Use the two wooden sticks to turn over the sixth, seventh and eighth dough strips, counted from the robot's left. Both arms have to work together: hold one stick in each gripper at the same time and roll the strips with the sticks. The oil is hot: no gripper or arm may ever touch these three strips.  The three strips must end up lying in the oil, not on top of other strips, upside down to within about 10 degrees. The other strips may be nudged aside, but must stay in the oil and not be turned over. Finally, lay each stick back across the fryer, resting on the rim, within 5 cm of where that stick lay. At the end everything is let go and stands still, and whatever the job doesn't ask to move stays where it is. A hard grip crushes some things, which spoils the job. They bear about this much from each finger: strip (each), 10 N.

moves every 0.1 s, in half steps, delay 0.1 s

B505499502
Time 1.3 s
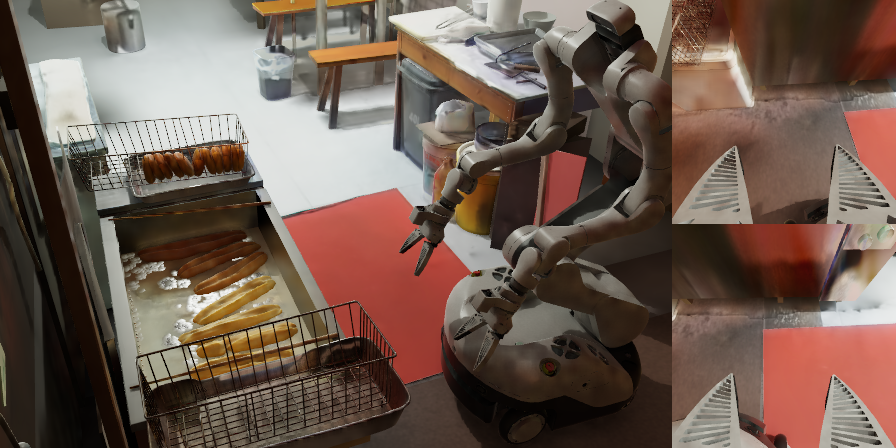C534 R566857725454588486471499596119e678750749 L595854613451585484471501596119e713750639 E500533

B509497501
B514496501
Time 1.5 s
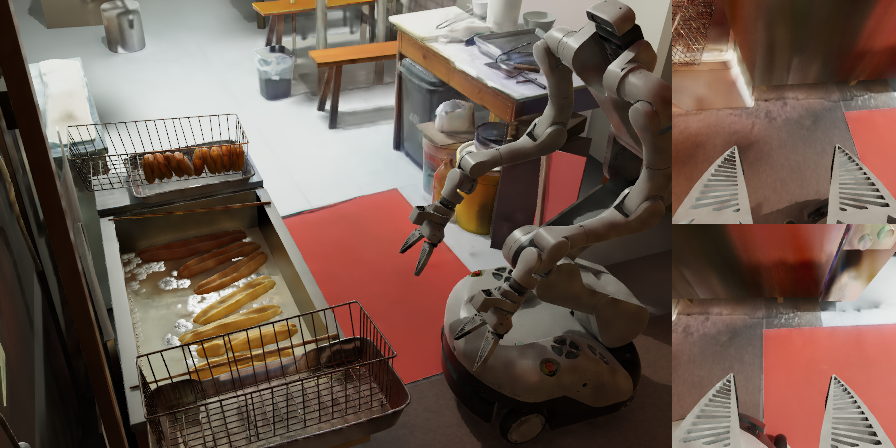C534 R565857725454588486471499596119e678750749 L595854613451585484471501596119e713750639 E500533

B518494502
B520493502
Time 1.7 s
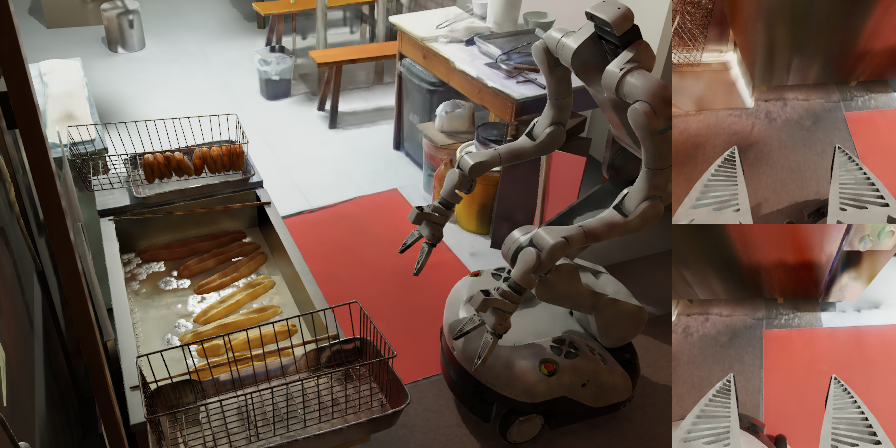C534 R564857725454587486471499596119e677750748 L594854613451585484471501596119e712750639 E500533

B521493502
B521492502
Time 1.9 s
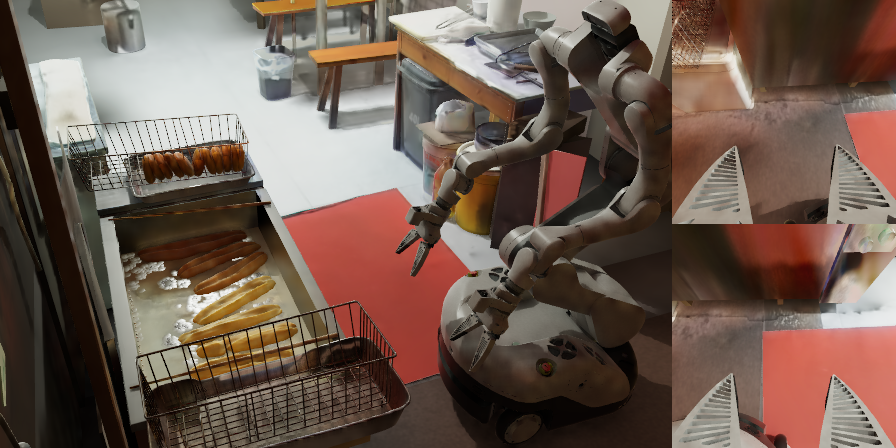C534 R562857724454587486470499595119e675750748 L591854612451585484470501595119e710750639 E500533

B521492502
B521492502
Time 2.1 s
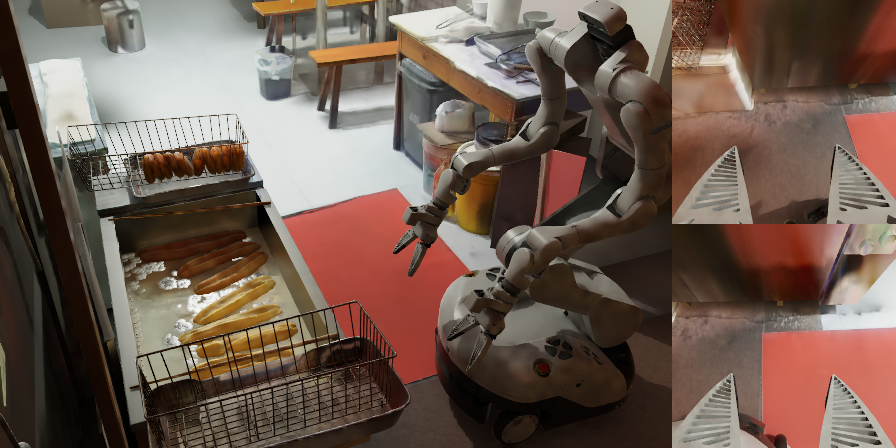C534 R559857724454587486470499595119e672750748 L589854612451585484470501595119e707750639 E500533

B521492502
B521492502
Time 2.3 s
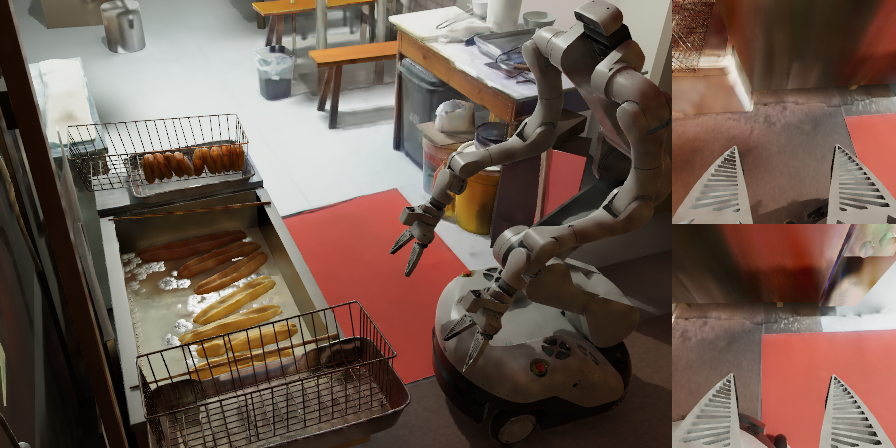C534 R557857724454587486470499595119e669750748 L587854612451585484470501595119e705750639 E500533

B521492501
B521492501
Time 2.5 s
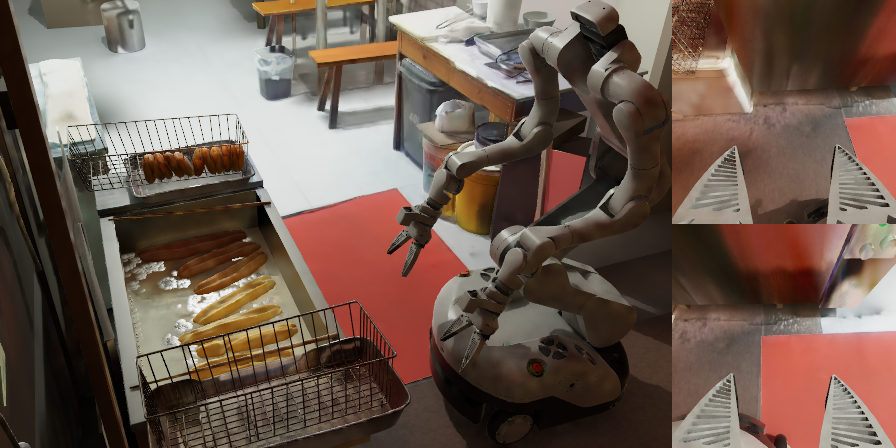C534 R554857724454587486470499595119e667750748 L584854612451585483470501595119e702750639 E500533

B521493502
B521493502
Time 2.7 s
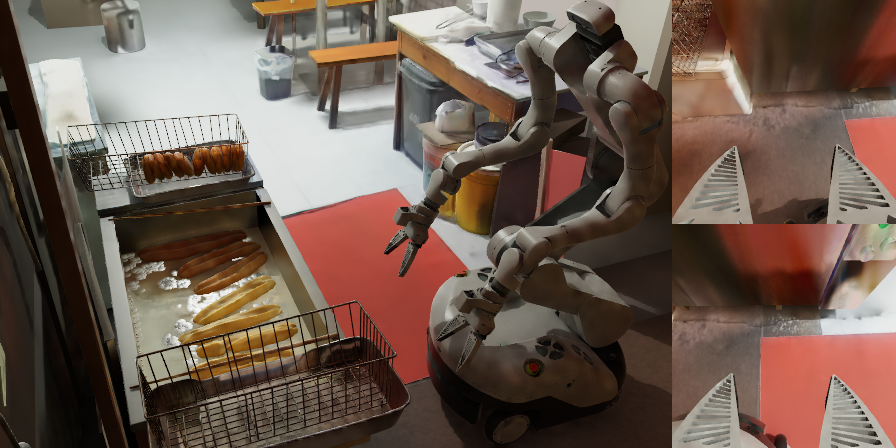C534 R552857724454587486470499595119e664750748 L582854612451585483470501595119e700750639 E500533

B521493502
B521492502
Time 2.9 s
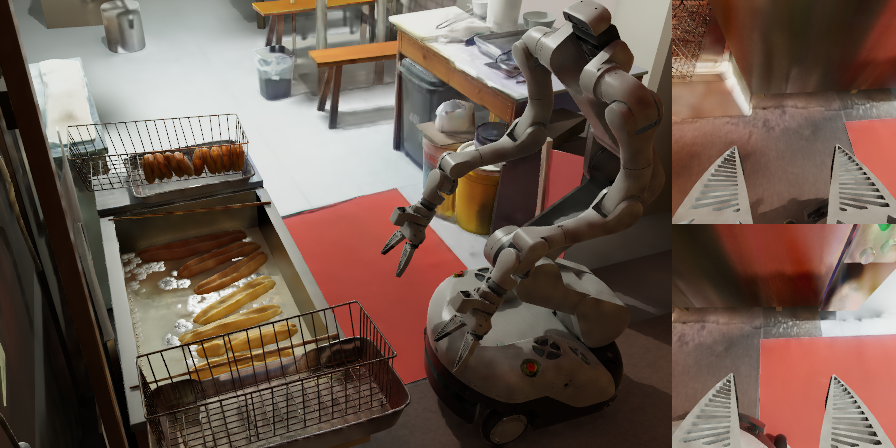C534 R549857723454587486470499595119e662750748 L580854612451585483470501595119e698750639 E500533

B521492502
B521492502
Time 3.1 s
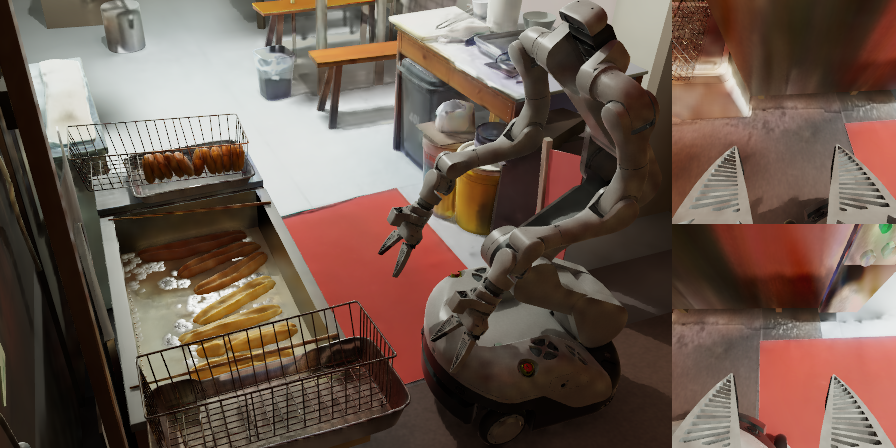C534 R547857723454587486469499595119e659750748 L577854611451585483469501595119e695750639 E500533

B521492502
B521492501
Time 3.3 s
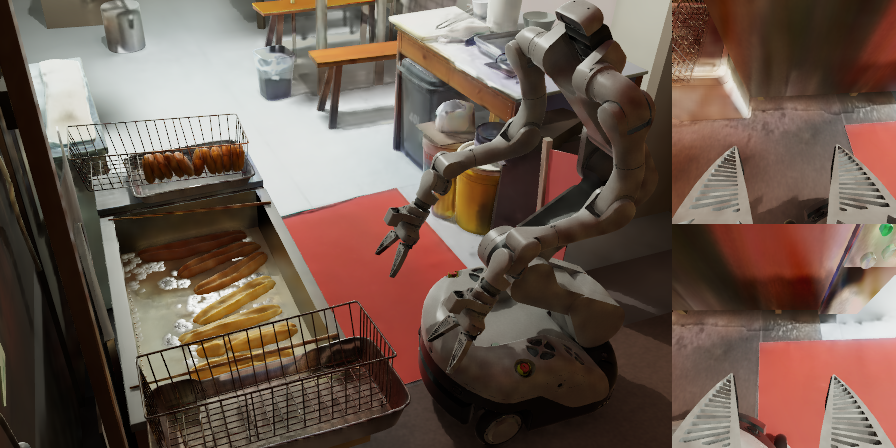C534 R544857723454587486469499595119e657750748 L575854611451585483469501595119e693750639 E500533

B521492501
B521492502
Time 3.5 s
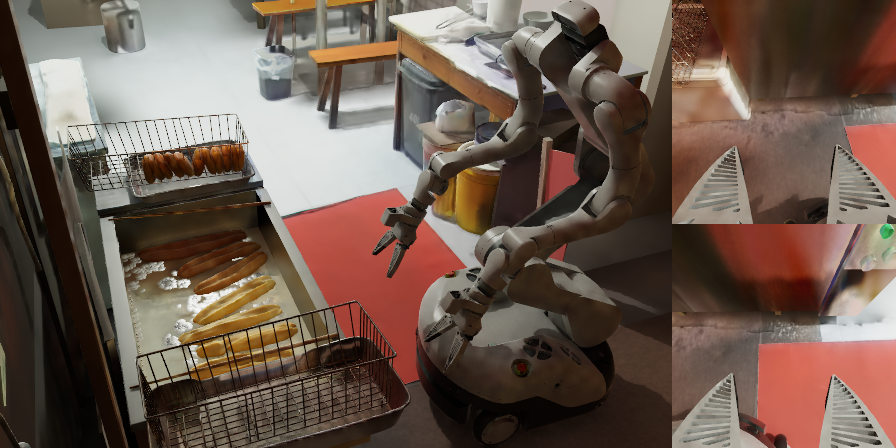C534 R541857723454587485469499595119e654750748 L573854611451585483469501595119e690750639 E500533

B521492502
B521492502
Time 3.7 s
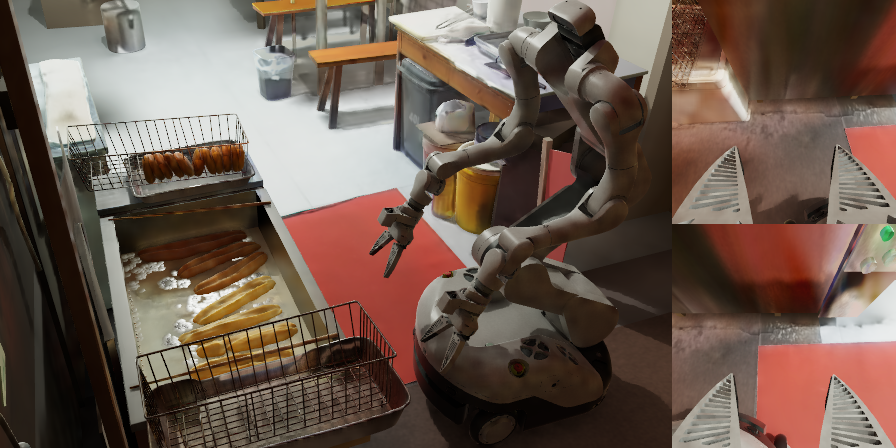C534 R539857722454587485469499595119e651750748 L570854611451585483469501595119e688750639 E500533

B521492502
B521492502
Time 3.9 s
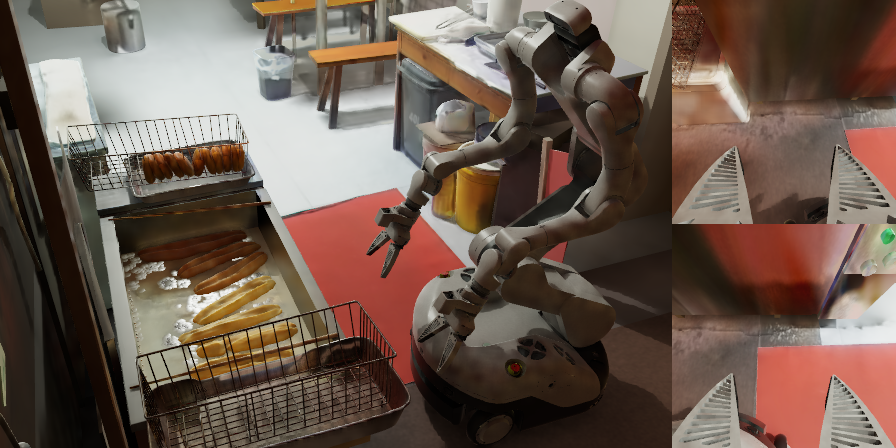C534 R536857722454587485469499595119e649750748 L568854611451585483469501595119e686750639 E500533

B521493502
B521493502
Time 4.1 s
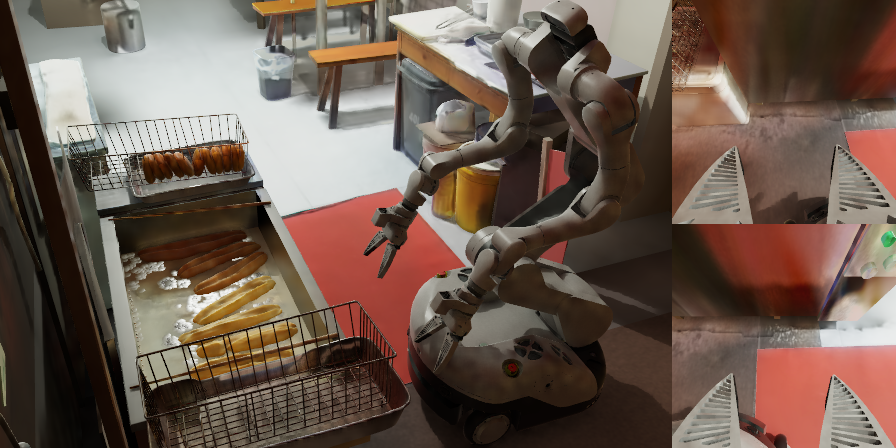C534 R534857722454587485469499595119e646750748 L566854611451585483469501595119e683750639 E500533

B521493502
B522492501
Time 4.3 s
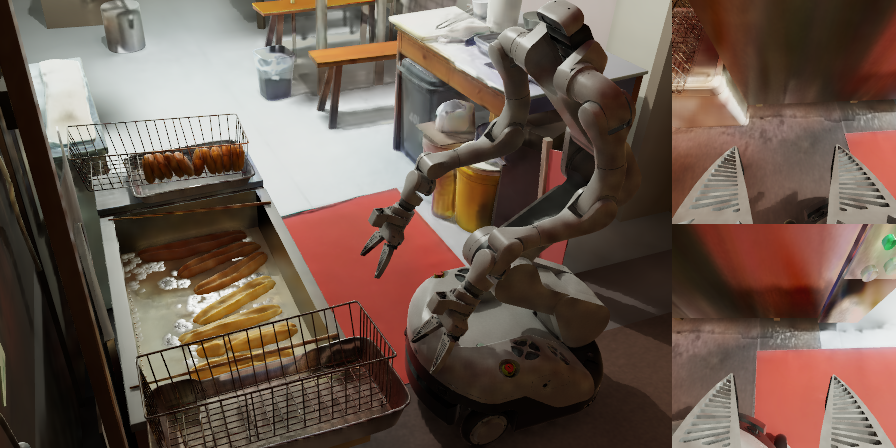C534 R532857722454587485468499595119e644750748 L564854610451585483468501595119e681750639 E500533

B522492501
B522492502
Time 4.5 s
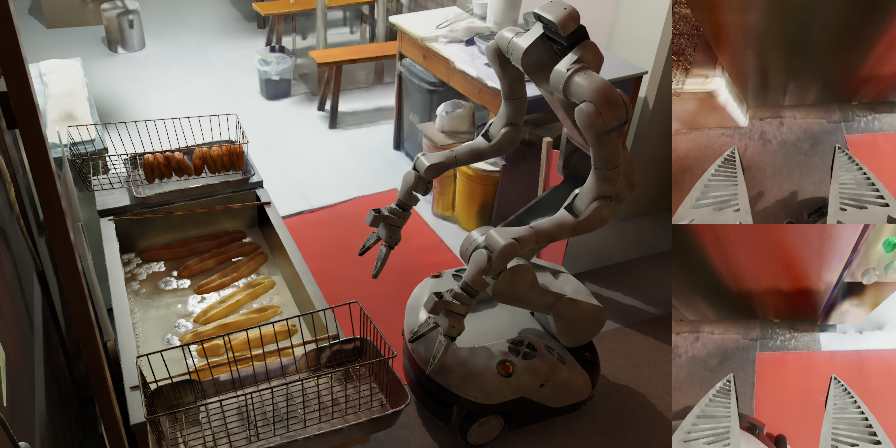C534 R529857721454587485468499595119e641750748 L561854610451585483468501595119e678750639 E500533

B521492502
B521492502
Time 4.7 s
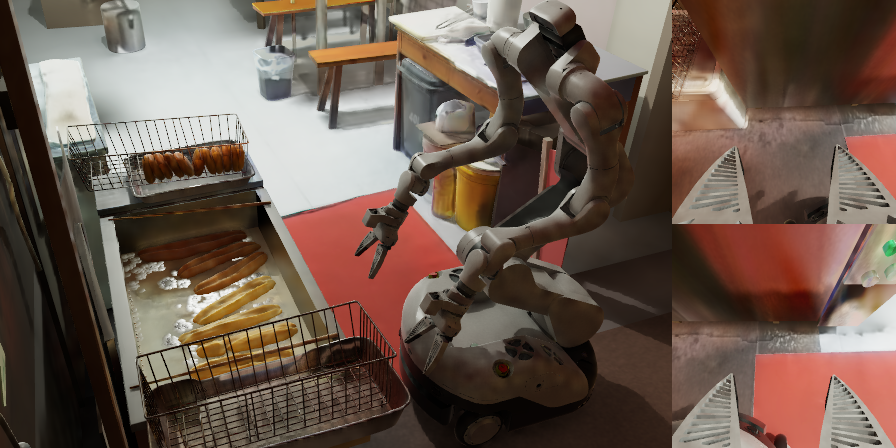C534 R526857721454587485468499595119e638750748 L558854610451585483468501595119e676750639 E500533

B521492502
B521492502
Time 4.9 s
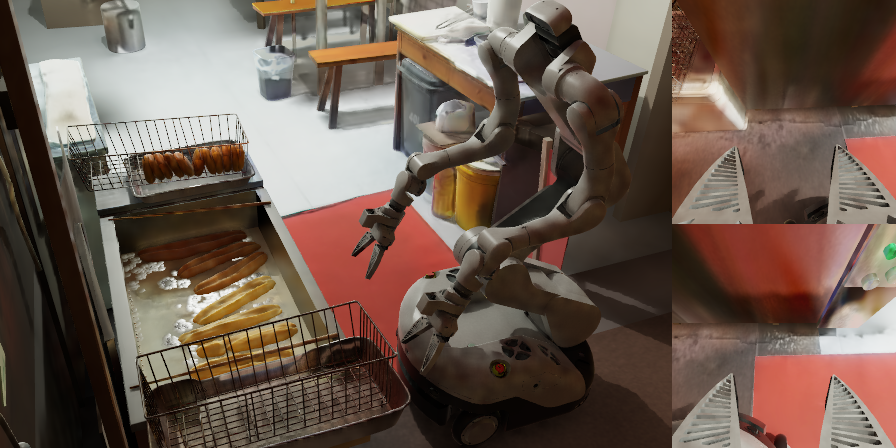C534 R524857721454587485468499595119e636750748 L556854610451585483468501595119e673750639 E500533

B521492502
B521492502
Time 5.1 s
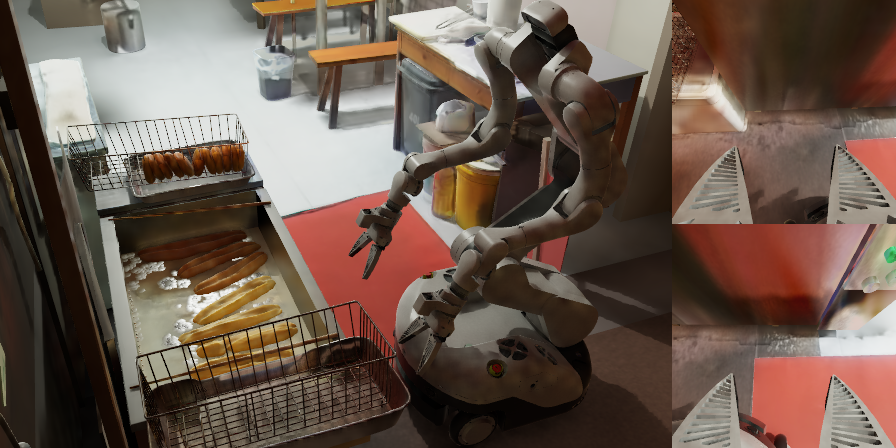C534 R521857721454587485468499595119e633750747 L554854610451585482468501595119e671750639 E500533

B521492502
B521492501
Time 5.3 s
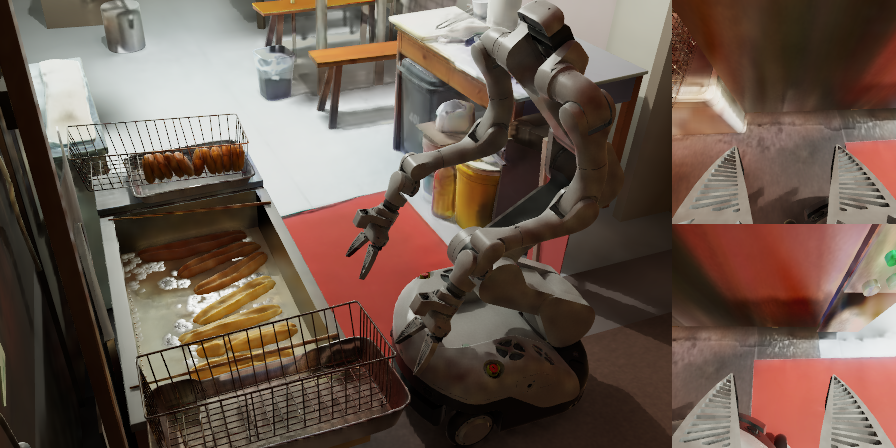C534 R518857720454587485468499595119e631750747 L551854609451585482468501595119e669750639 E500533

B521492501
B521492502
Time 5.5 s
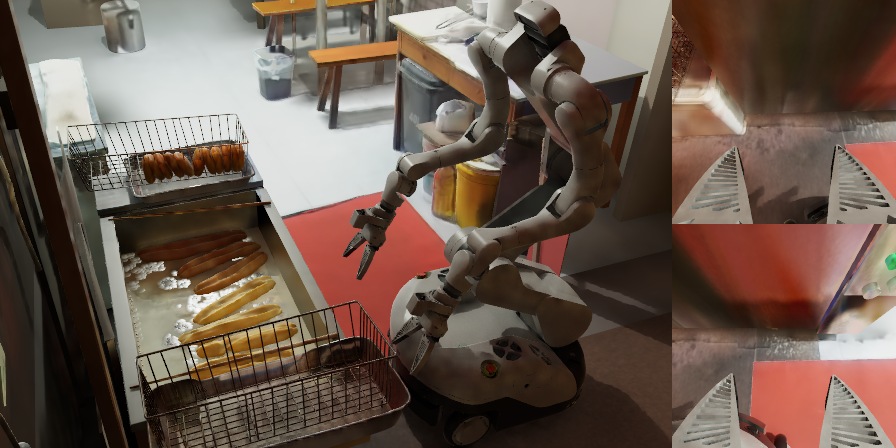C534 R517857720454587485468499595119e629750747 L549854609451585482468501595119e667750639 E500533

B521492502
B521493502
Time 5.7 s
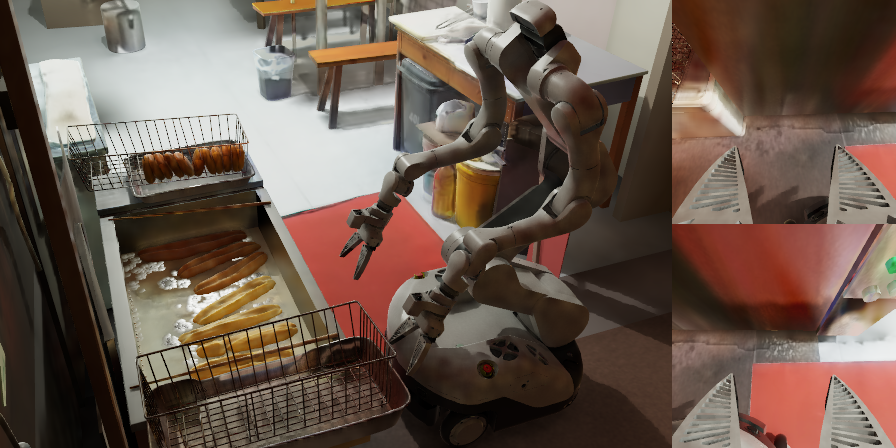C534 R513857720454587485467499595119e626750747 L546854609451585482467501595119e664750639 E500533

B521493502
B521493502
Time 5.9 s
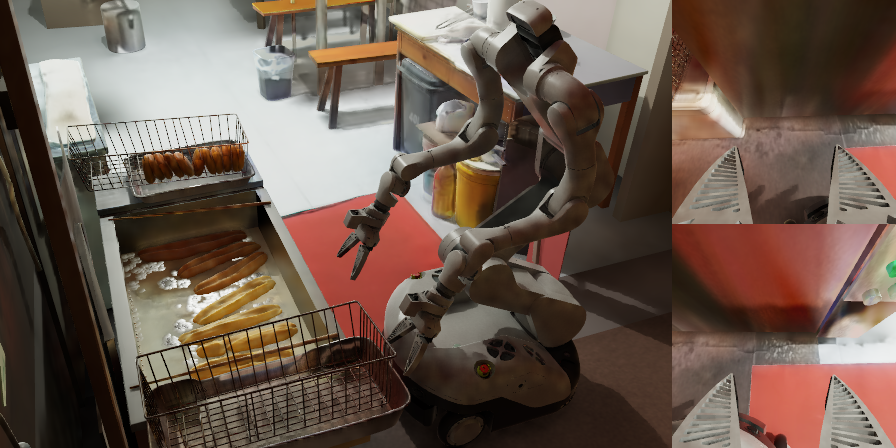C534 R511857720454587485467499594119e623750747 L544854609451585482467501594119e661750639 E500533

B521492502
B521492502
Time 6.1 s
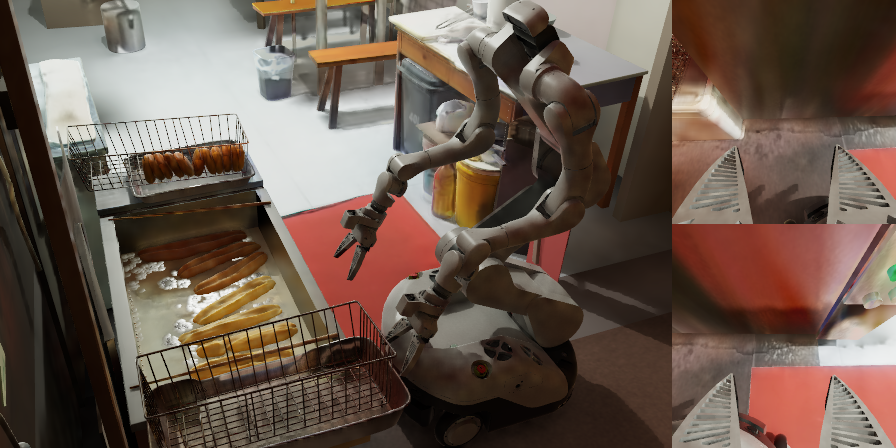C534 R508857719454587484467499594119e620750747 L542854608451585482467501594119e659750639 E500533

B521492501
B521492502
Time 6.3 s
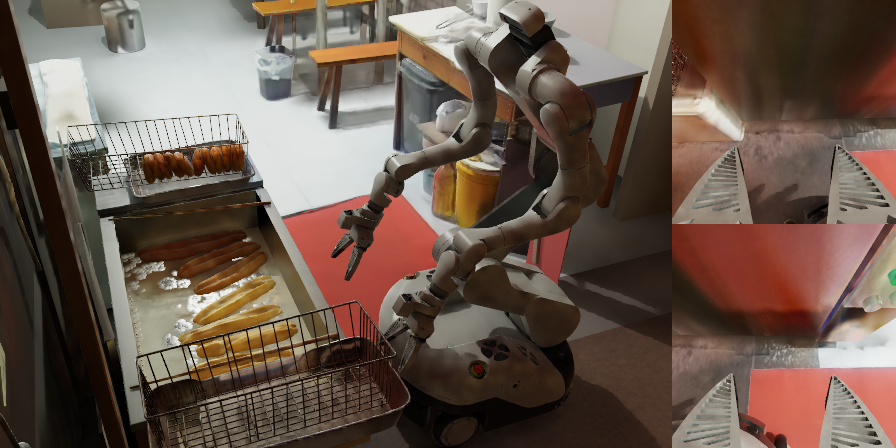C534 R506857719454587484467499594119e618750747 L539854608451585482467501594119e657750639 E500533

B516494501
B512495501
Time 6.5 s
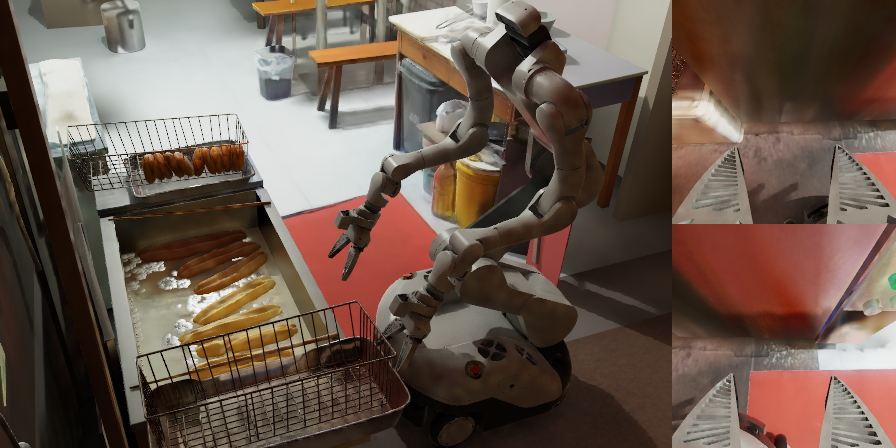C534 R503857719454587484467499594119e615750747 L537854608451585482467501594119e654750639 E500533

B507496501
hold
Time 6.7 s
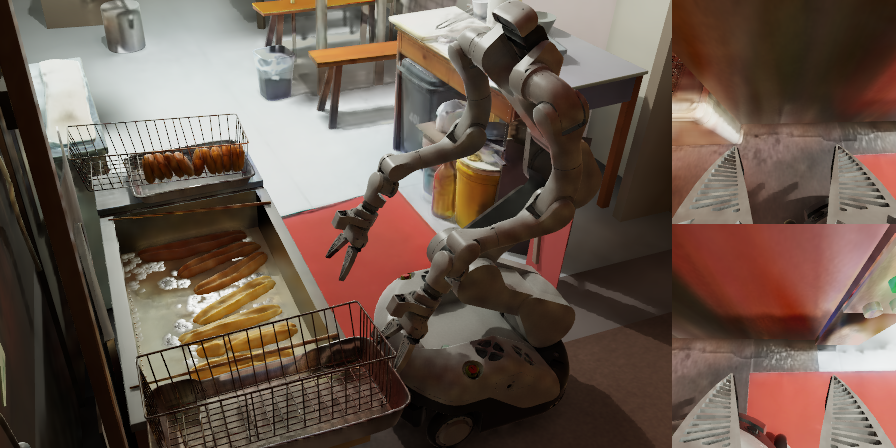C534 R502857719454587484467499594119e614750747 L536854608451585482467501594119e653750639 E500533

hold
hold
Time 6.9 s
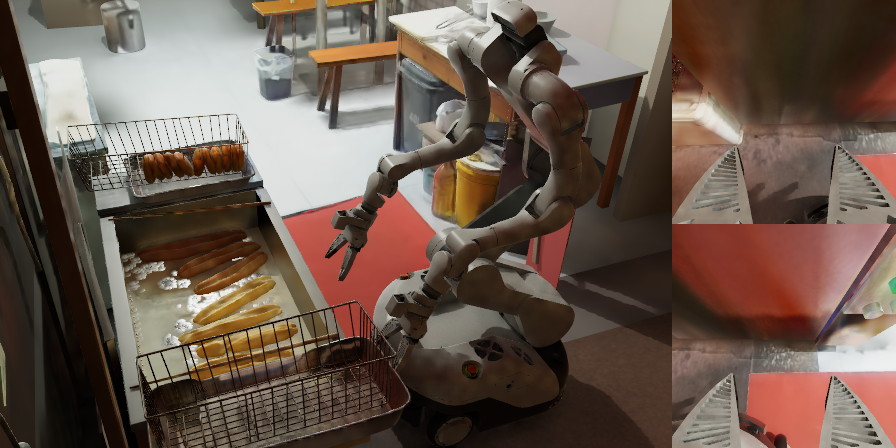C534 R501857719454587484467499594119e613750747 L535854608451585482467501594119e652750639 E500533

hold
R492478499501500504500 L494478494497500503495
R484454497501500509500 L489454488492502506495
R476424496503502516486 L485424478486504510486
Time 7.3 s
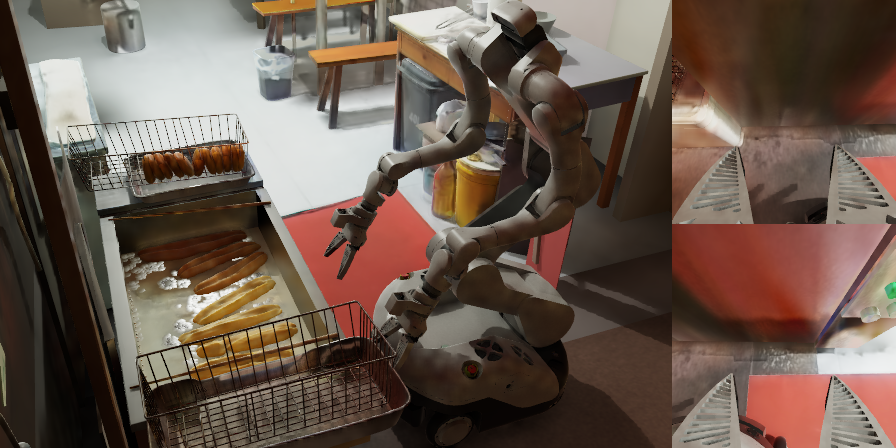C534 R500854718452586484467499594119e614750747 L534851607450584481467502594115e653750639 E500533

R470402494502502520486 L484404469483504513489
R467386492502500524482 L481388464479504516483
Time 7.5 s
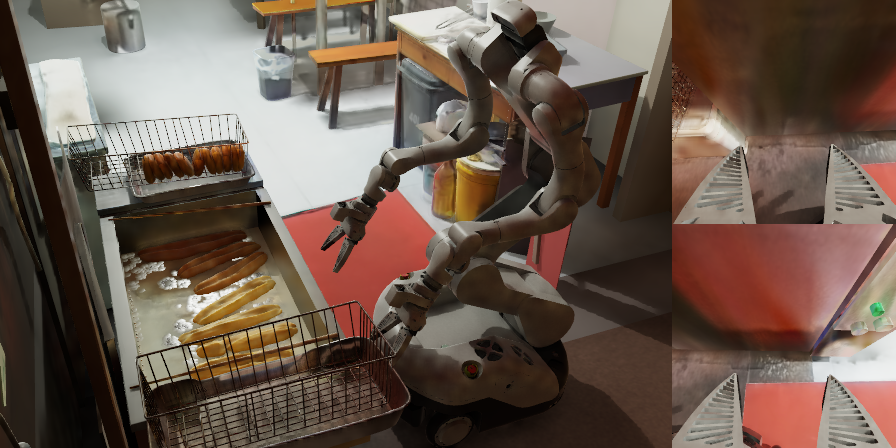C534 R497848718448584485467497594111e616749747 L532845606447582478468504595107e655749639 E500533

R462378493503500527489 L479380465479504518489
R462376493501502526483 L479378465477504517482
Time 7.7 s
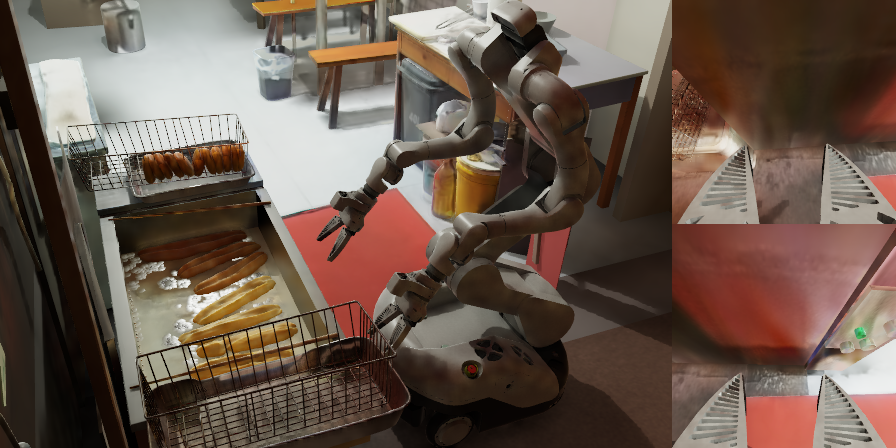C534 R493833717439578486468492595095e621748748 L529830601441576472469510594093e660748639 E500533

R462376495501502526489 L477376462477506517488
R462376493502502524483 L475374463477506517482
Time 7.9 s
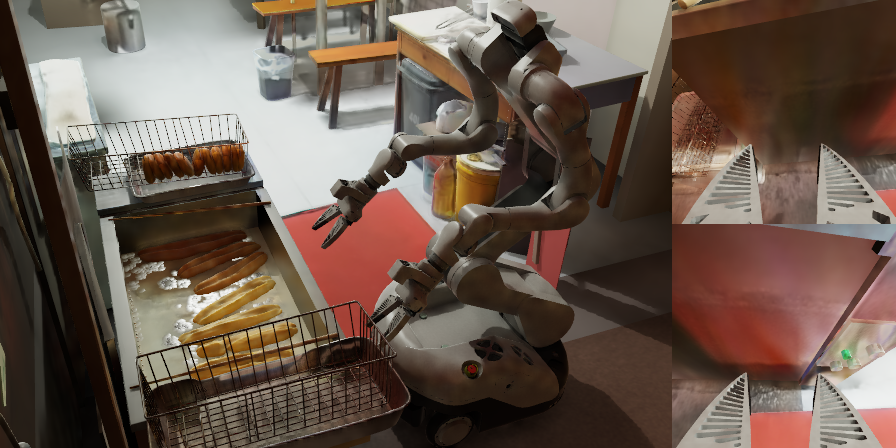C534 R488820716432572487470489595083e624748748 L527817598436569468469515594080e663747638 E500533

R460374492504502525489 L473372463477506517489
R456374493503502527483 L469374461479504518483
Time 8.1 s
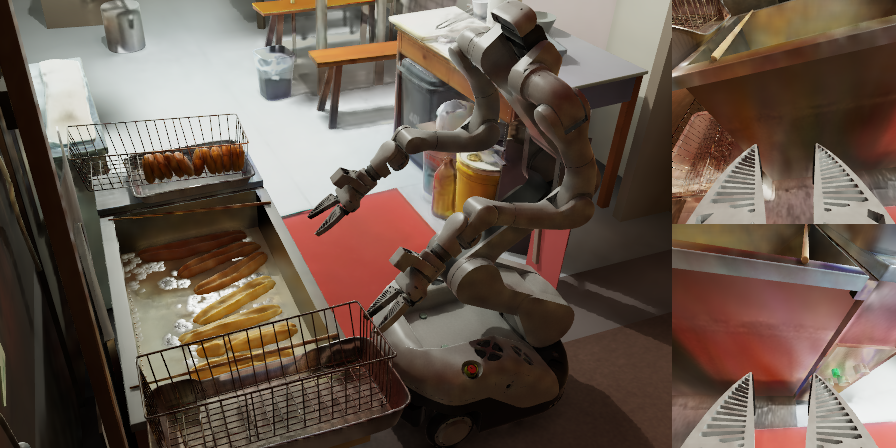C534 R485811716427567487471487595074e625747748 L525808595432564465470520593070e665747637 E500533

R453374494503502527489 L466374458479504518489
R440378489503502529484 L450384450477504517485
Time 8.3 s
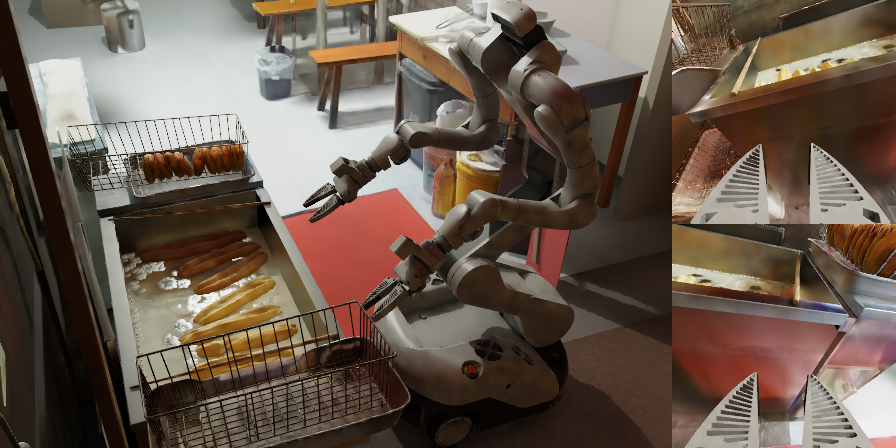C534 R480795715420559489474482595059e625747748 L521792591427556461470526592055e665746634 E500533

R427384485501502528490 L432392442476506519490
R402404476501500528489 L411416434479506518490
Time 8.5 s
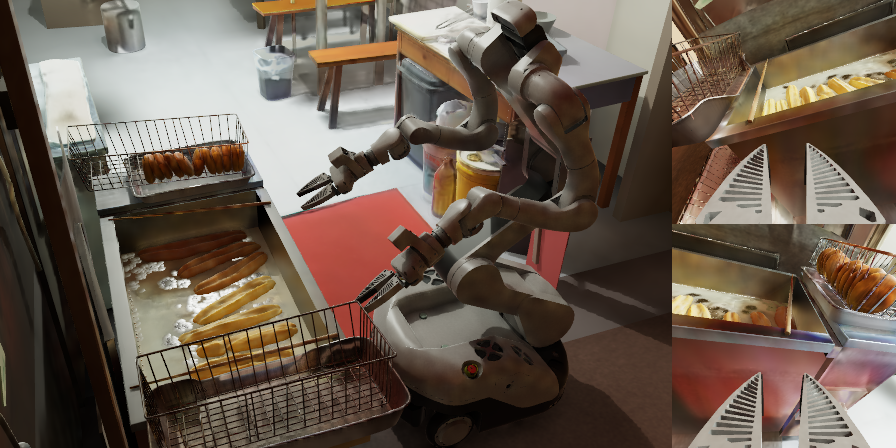C534 R474784714415551490476479595048e623748748 L516781586423548458470531590045e664745631 E500533

R385420470501500526494 L398438428482504515495
R382444469503502522493 L396456429485502512495
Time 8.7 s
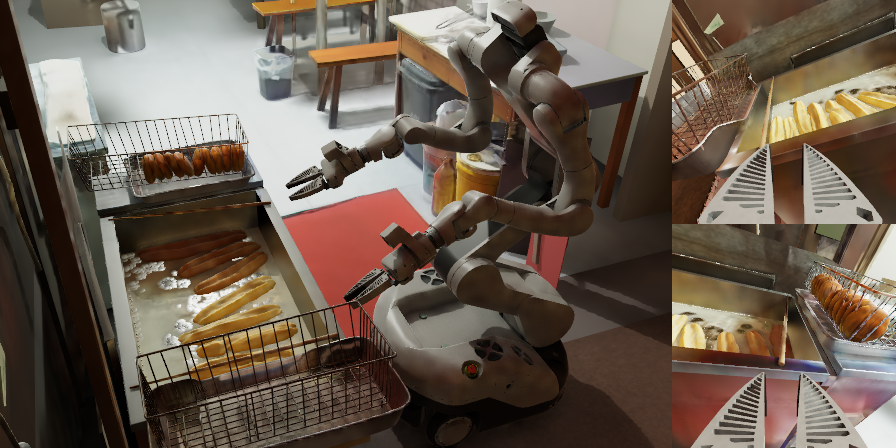C534 R468777712411545490478477595042e619749747 L510776581420542457470534589040e661746627 E500533

R382458469502502520500 L397464432487502512500
R406470473501500515500 L417474447490502509500
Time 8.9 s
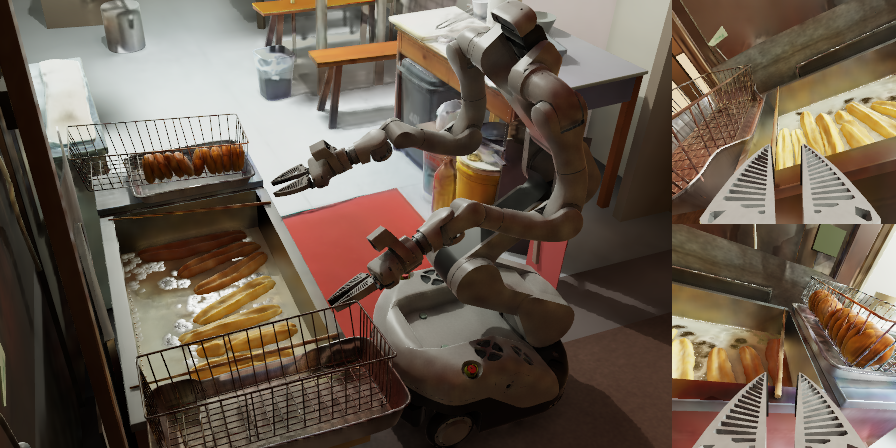C534 R453771708408537491480474595036e609750744 L497771572418536455469538587036e651746622 E500533

R425476484500502513500 L435480462492502506500
R458486493500502506500 L462488480494502504500
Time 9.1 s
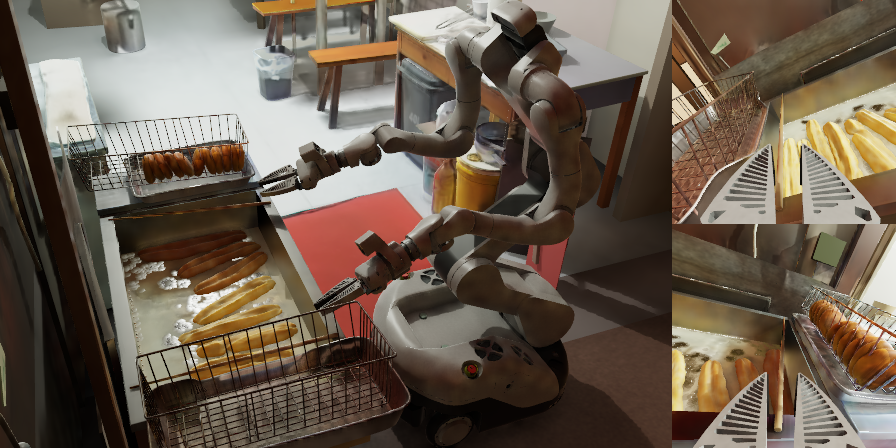C534 R445769705406533491481473594035e603750741 L490770567417532455468540586035e645746619 E500533

R484492498 L484490490
R496496501 L497496497
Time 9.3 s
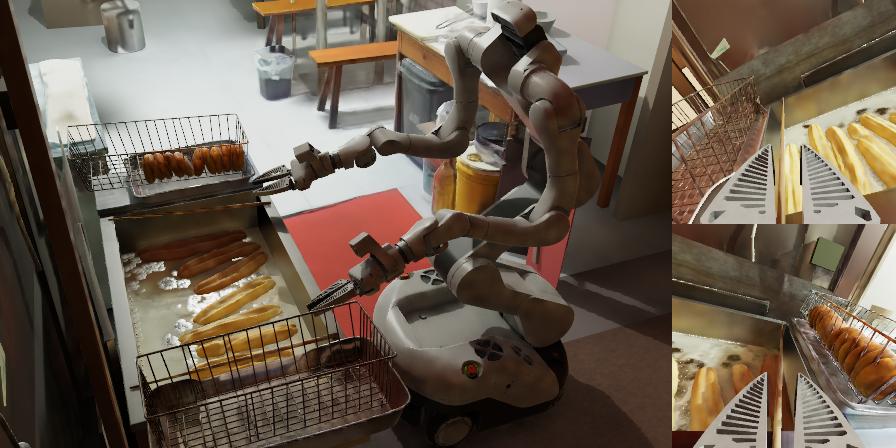C534 R442768705405531491482473595035e600750740 L487769566416531455469540586035e642745618 E500533

R497500501 L499496497
R497498503 L499496496
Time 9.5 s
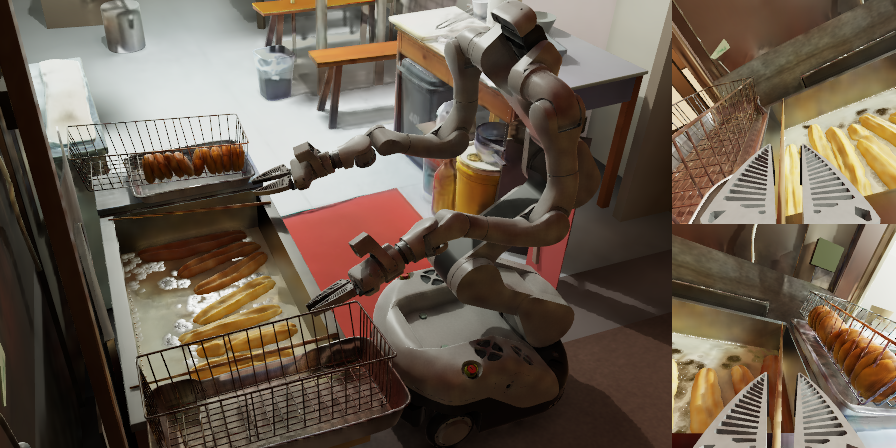C534 R442768705405531491482473595035e600750740 L487769566416531455469540586035e642745618 E500533

R497498503 L499496496
L499496497
hold
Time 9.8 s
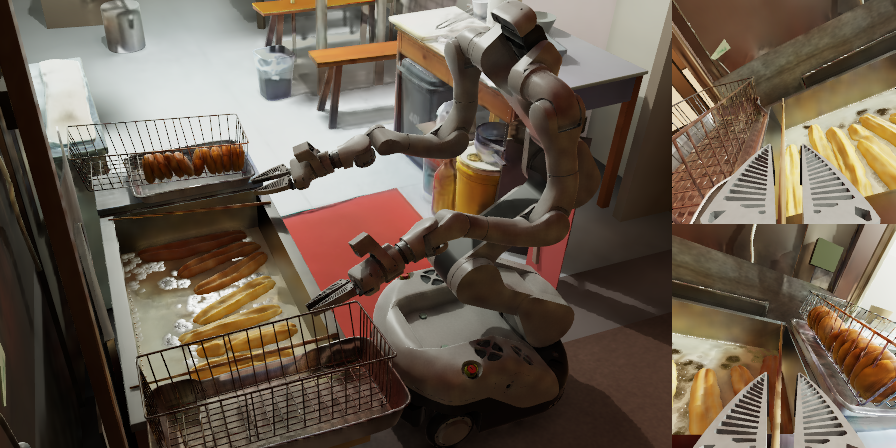C534 R441768705405531492483473595035e600750740 L487768566416530455469541586035e642745617 E500533

hold
hold
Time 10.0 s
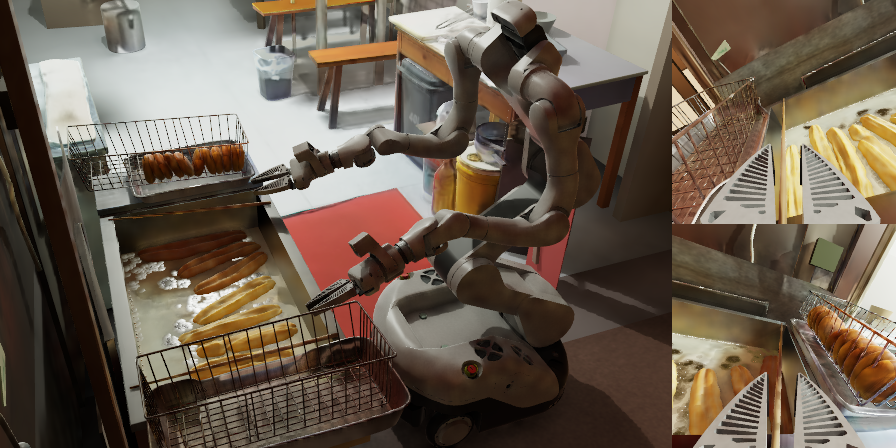C534 R441768705405531492483473595035e600750740 L487768566416530455468541586035e642745617 E500533

hold
R480506497 L482508490
R460514494 L464514481
R433518487 L439520470
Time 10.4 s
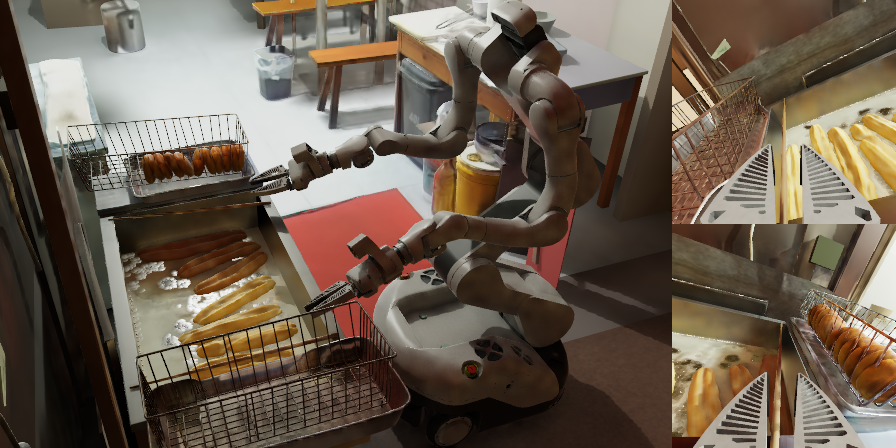C534 R439769705406532492483473595035e597750739 L485769564416530454468541586035e640745617 E500533

R413520482 L420524461
R397522478 L406526454
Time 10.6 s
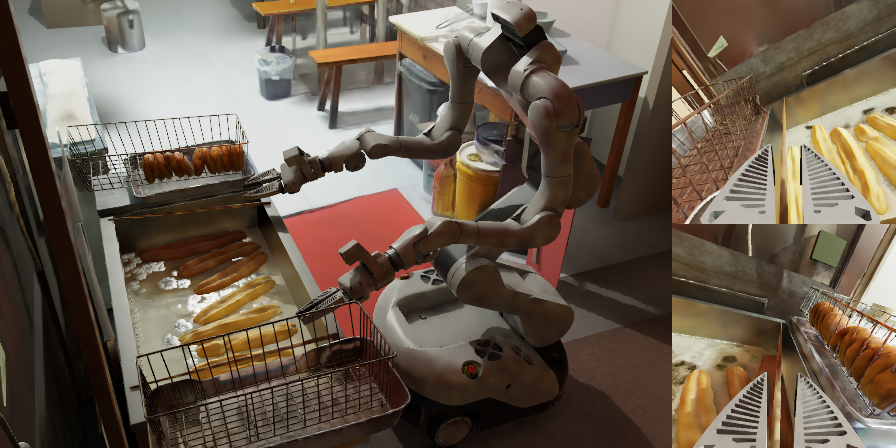C534 R434771705406532492483473595035e594749738 L481771562416531454469541585035e636744615 E500533

R389522478 L399526451
R402524482 L410526455
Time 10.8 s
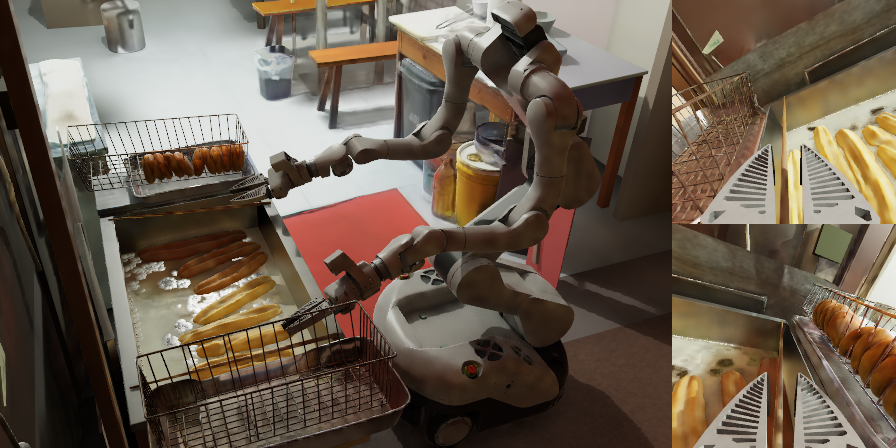C534 R422776702406532492483473595035e583747735 L470776555417531454469542585035e625741612 E500533

R415522487 L425524461
R441526494499500502494 L449526469504500501493
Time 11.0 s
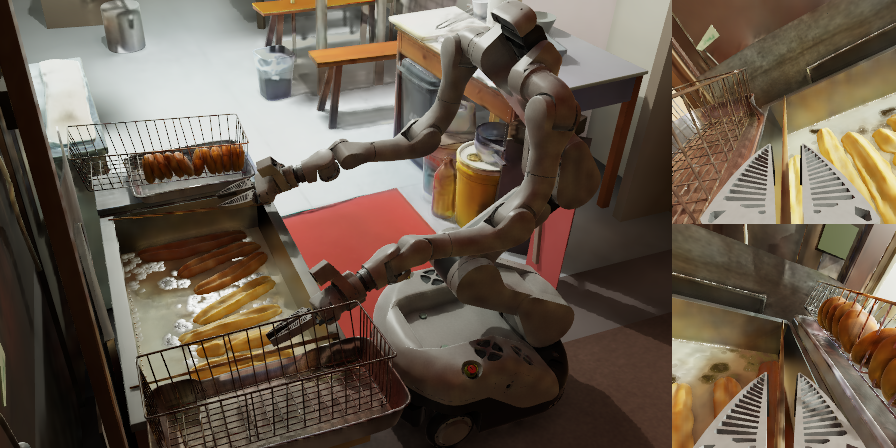C534 R415778701406532492483473595035e576744733 L463779551416531454469542585035e618739610 E500533

R458524500499500502494 L466526475504500501493
R475522504499500502495 L480524484502502501495
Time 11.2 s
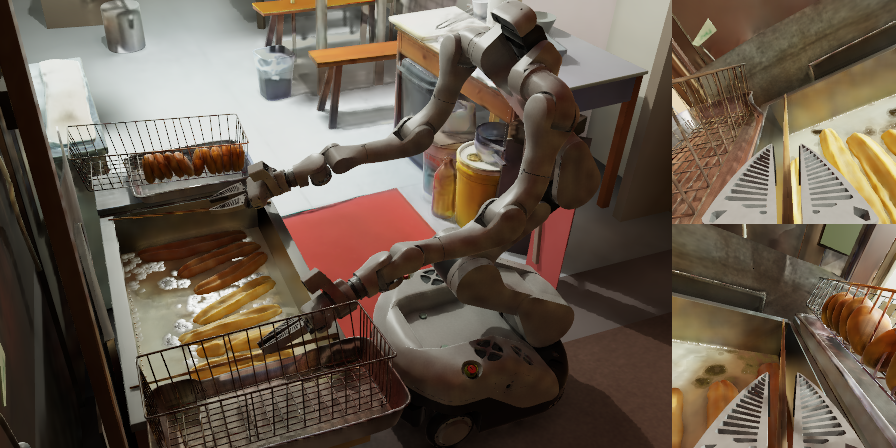C534 R408782700406532492483473595031e569741731 L458782547417531454468541585030e610735608 E500533

R483516505 L486520491
R490512503 L493514495
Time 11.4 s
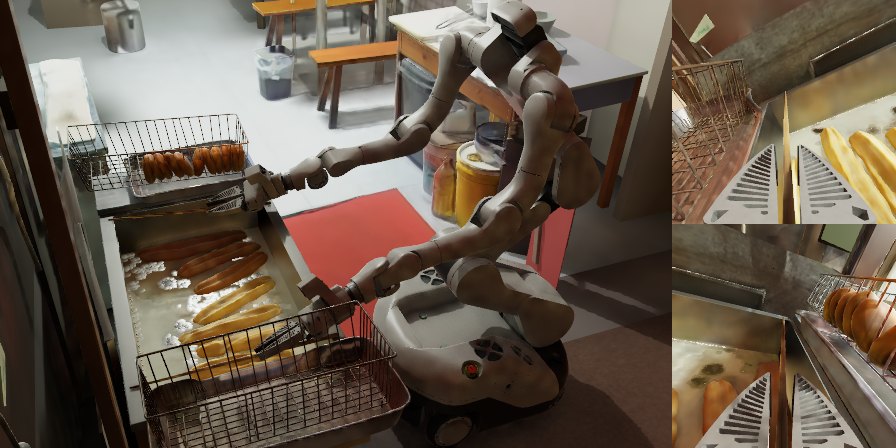C534 R405785701406532492483473595028e567740731 L456785545416531455469541586027e607733607 E500533

R492506504 L496508499
R497504503499500502494 L500508500502500501494
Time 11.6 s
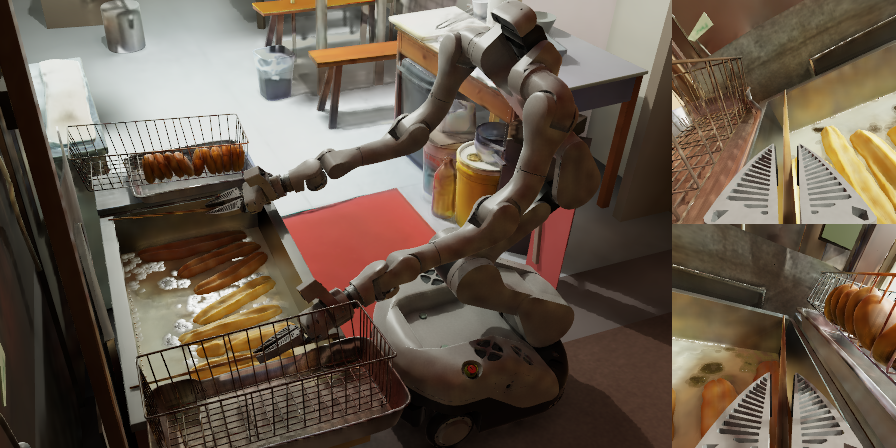C534 R405786701406532492483473595028e566739730 L456786544416531455469541586027e606732607 E500533

R501504504500500500494 L504508501502500501494
R501506504 L503508503
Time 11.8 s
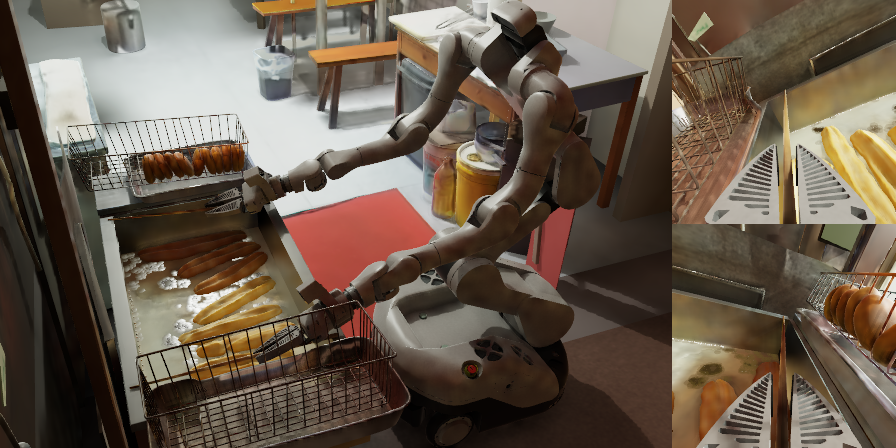C534 R404786701405531492483473595023e565739730 L455786544416530455469541586022e606732607 E500533

R501506503 L503508503
R502506501 L503508503
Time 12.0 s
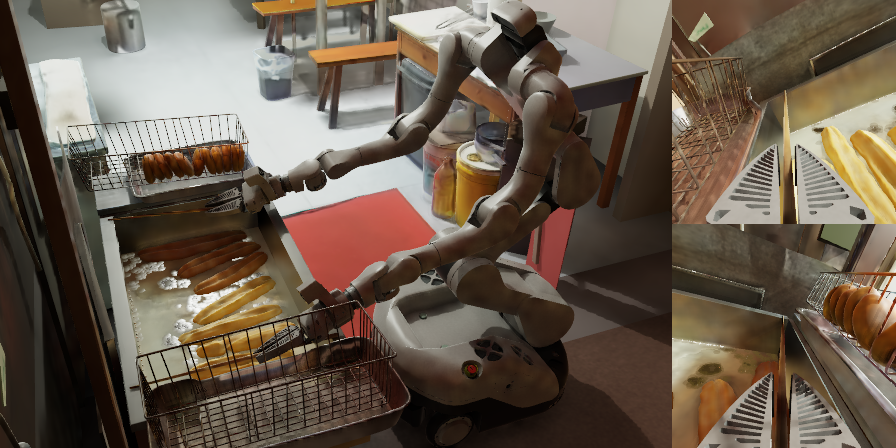C534 R404786702405531492483473595022e565739730 L456786544416530455469541586021e606732607 E500533

R502506501 L503508503
R502506501 L503508503
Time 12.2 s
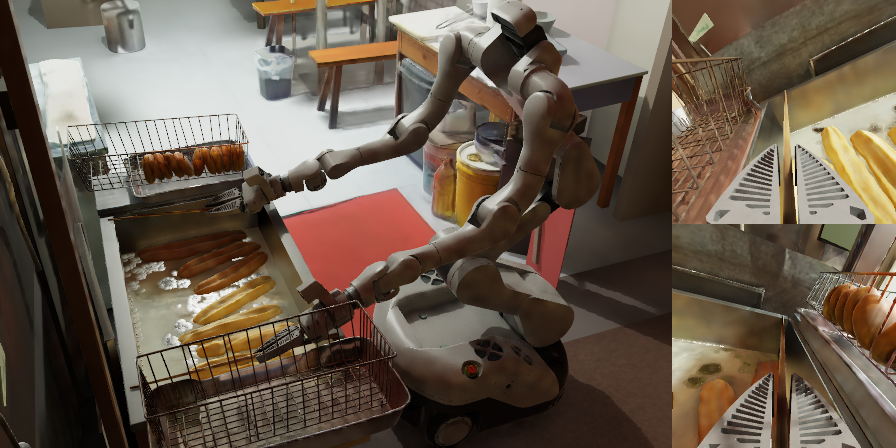C534 R404786702405531492483473595022e565739730 L456786544416530455469541586021e606732607 E500533

R502504501 L503508503
R502504501 L502508501
